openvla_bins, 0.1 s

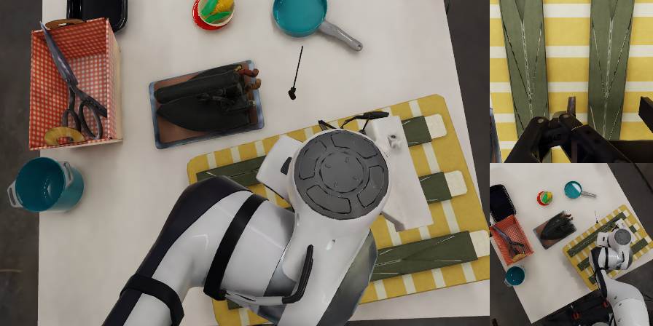R 132 68 620, 18 18 97, 22 95 -21, 69. Camera 784, -18 -16 -97

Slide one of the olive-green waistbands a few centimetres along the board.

129 129 128 128 128 128 199
